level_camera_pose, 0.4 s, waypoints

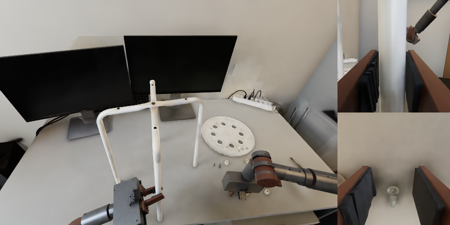R 311 743 298, 0 100 0, -100 0 6, 32. L -24 536 213, 93 -27 26, 25 -7 -97, 19. Base. Head 0 42. Camera 761, 1 67 75, 100 -1 0
R578686325500600500400500506032 L494634303593473526525493403019 B500500500 E500500

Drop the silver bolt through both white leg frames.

R578686324500600500400500506031 L494634303593473526525493403000 E500499
